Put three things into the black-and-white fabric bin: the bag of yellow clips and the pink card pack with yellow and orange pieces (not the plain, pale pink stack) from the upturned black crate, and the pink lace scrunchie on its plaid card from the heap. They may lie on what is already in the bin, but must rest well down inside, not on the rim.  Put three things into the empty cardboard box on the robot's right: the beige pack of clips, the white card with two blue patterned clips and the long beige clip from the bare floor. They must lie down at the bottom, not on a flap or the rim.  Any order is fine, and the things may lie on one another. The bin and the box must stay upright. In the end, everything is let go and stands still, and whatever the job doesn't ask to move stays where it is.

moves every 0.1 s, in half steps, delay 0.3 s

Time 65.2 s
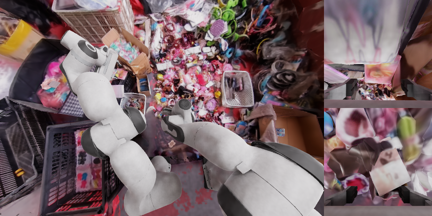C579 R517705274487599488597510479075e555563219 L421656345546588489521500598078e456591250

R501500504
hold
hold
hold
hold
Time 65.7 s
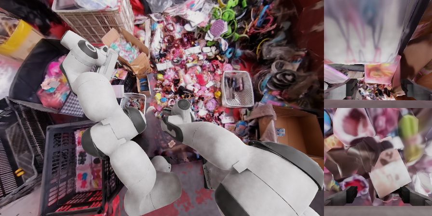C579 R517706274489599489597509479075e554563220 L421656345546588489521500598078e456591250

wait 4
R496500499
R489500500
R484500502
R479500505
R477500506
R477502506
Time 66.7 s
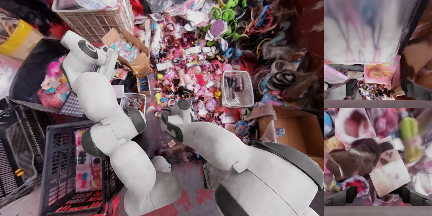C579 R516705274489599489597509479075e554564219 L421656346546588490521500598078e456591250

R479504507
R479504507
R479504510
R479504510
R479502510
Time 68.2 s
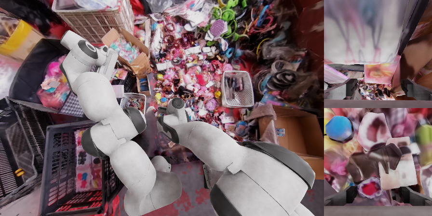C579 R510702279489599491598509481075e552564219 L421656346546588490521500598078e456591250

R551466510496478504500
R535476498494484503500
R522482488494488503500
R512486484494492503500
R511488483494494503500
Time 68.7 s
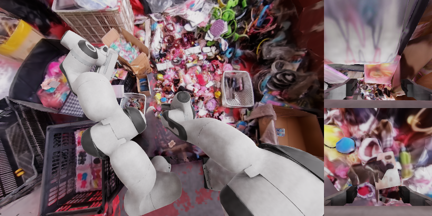C579 R517697284490599492599509491075e557561218 L421656346546588490521500598078e456591250

R510486484494494503500
R510486484494494503500
R508486489494494503500
R507488493
R504494496
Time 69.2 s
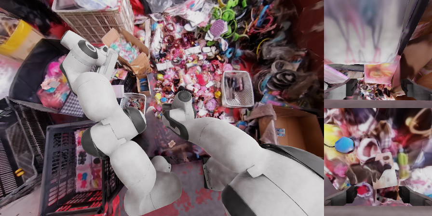C579 R518696284491599491599509493075e558561218 L421656346546588490521500598078e456591250

hold
hold
R497504500
R497504500
R497504503
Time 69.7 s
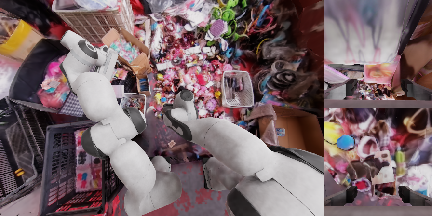C579 R519694283490599488599510495075e560559218 L421656346546588490521500598078e456591250

R499504504
R499504504
R499504504
R499504504
R497504503
R501512501510496496500 L500508500
R503520500518488490500 L501516501
R507532498534476482500 L501522501
R510542493545468474500 L500524503
R508546489541472475500 L500524503
R504546487534478480500 L499522501
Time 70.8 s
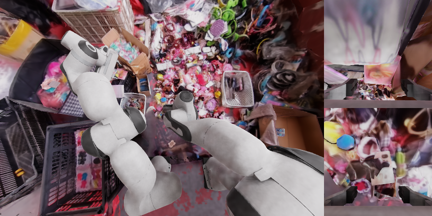C579 R520696283493600494600508501075e558560217 L421657346546588490521500598078e456591250

R501540493522488488500 L499520501
R503536503514496494500 L500518500
R504526507508500497500 L501514501
R503520508507500498500 L501512501
R499514507507502498500 L501514501
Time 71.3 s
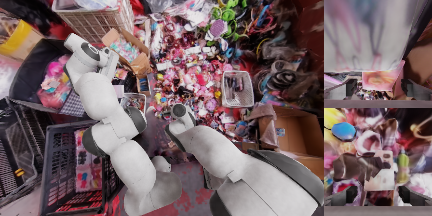C579 R520703281503599510599495515075e550563215 L421660346546588489521501598078e456592250

R496510507506502500500 L501516501
R494508509506502500500 L501518501
R493506507 L501520501
R493506507 L501522501
R492506509 L503522500
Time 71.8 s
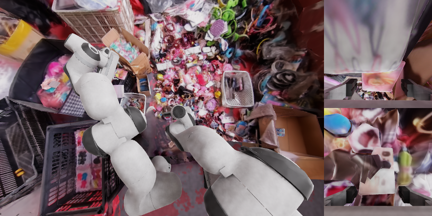C579 R522706281504599512599494516075e548565216 L420661346546588489521501598078e456592250

R492506509 L503522500
R493506507 L504524501
R493504504 L504524501
R496502501 L504522501
L504522501
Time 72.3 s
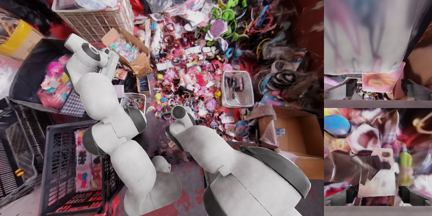C579 R521707282504599513599494515075e547566216 L420661346545588489521501598078e456592250

L504522501
L504522501
L504522501
L504520501
L504520501
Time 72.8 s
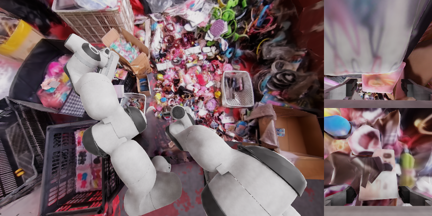C579 R521707282504599514599494515075e547567217 L420661346545589489522501598078e456592250

L504520501
L504518501
L504518501
L504518501
L503518503
L503516503
L503516503
L503516503
L503516503
L503516503
L503516503
L503516503
L501508501501498504500
L500500503503496508500
L501500501503496511500
L504496499502496513500
L501488493502498510500
R500500500 L500500500500500500500
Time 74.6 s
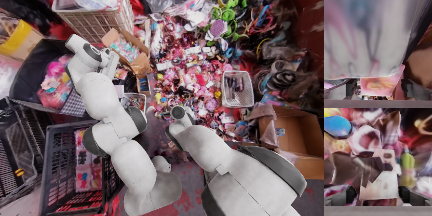C579 R521707282504599514599494515075e547567217 L420663347542590491521500598078e457592250

hold
L500490500
L500490500
R500502500 L500490497
L499490496
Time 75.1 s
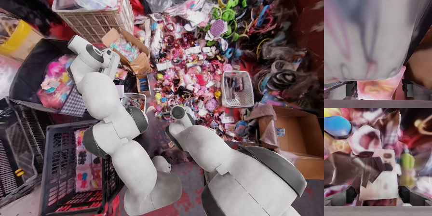C579 R521707282504599514599494515075e547567217 L420664347542590492521499598078e458591250

L499490496
L499490496
R500504500500500500495 L499490496499500499495
R500504500500500500495 L499490496499500499495
R500504500500500500495 L500488497500500500495
R500500500500500500495 L500500500500500500495
R500500500500500500495 L500500500500500500495
R500500500500500500495 L500498500500500500495
R497500500500500500495 L500496500500500500509
R497500500500500500495 L500494500
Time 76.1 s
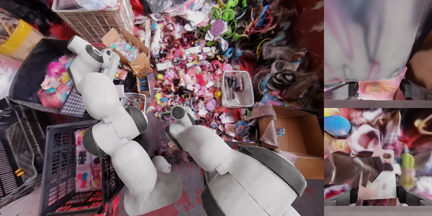C579 R521707282505599514599493515060e547567217 L420664346543590492520499598071e457591250

R497500500500500500495 L500492500
R497500500500500500509 L500490500
L500490500
R497494500 L500488497
R499490499 L499484496
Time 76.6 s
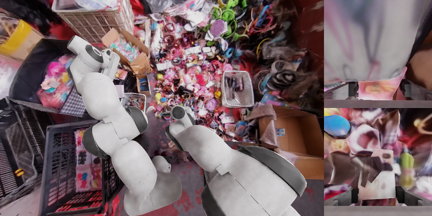C579 R521707282505599514599493515060e547566217 L420664346543590492520499598071e457591250

R499480499 L499484496
R499472499 L499484496
R500464497 L505484489
R500456494 L511484483
R503450491 L517484477
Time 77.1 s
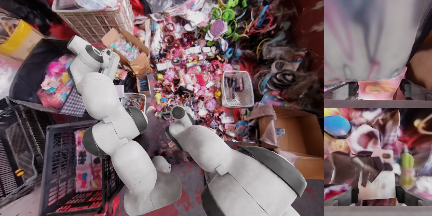C579 R521707282505599514599493514060e547566216 L420664346543590492520499598071e458590250

R505446489 L524484470
R510444484 L529476467
R514444483 L533470463494502497500
R515448481 L536448463493504496500
R514452480 L536428463493504496500
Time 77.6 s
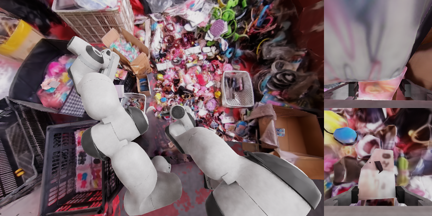C579 R520701282504599515599494515060e549563213 L420664346541591495519497598071e459588249

R512460481 L536396460493504496500
R512466484 L532364458494504497500
R511472486 L525350460
R511478488 L512342464
R511484488 L504360467
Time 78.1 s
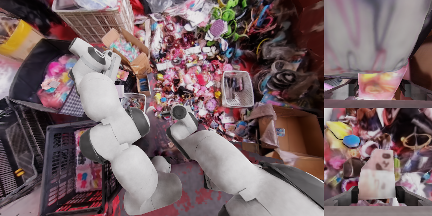C579 R520694281504599515599494515060e553558209 L424663344542590494520498598071e460584248

R510488490 L498382470
R508490491 L495400470494498503500
R510490493 L495410473493498504500
R510490493 L494410475493498504500
R508492494 L494408477494498506500
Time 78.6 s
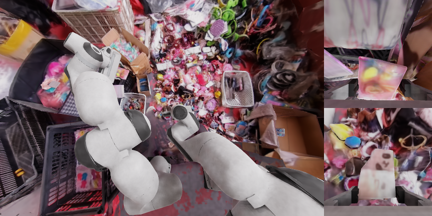C579 R521692280504599515599494514060e555557207 L427654342544589494521496598071e462579245

R504494496 L494412480496500504500
R501496496 L495428485
L498458490
L501490496
L503512503
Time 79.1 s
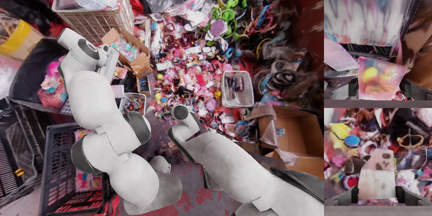C579 R522691279504599514599494515060e556556207 L426644340543590493520498598071e463576243

L503520506
L500518506
L497512506
L497504506
L496498507
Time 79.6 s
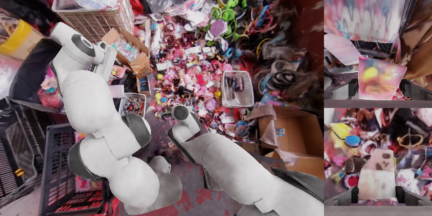C579 R522691279504599514599494515060e557555206 L426643338543590491521500598071e463574241

L496494504
L496496504
hold
hold
hold
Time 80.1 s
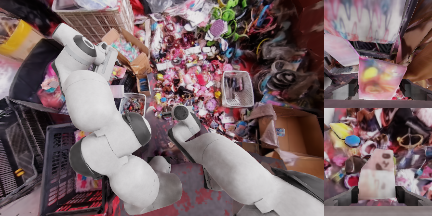C579 R522691279504599514599494515060e557555206 L426643339542590491521500598071e463575242

hold
hold
hold
hold
hold
R514490500500504500500 L497492500501500501500
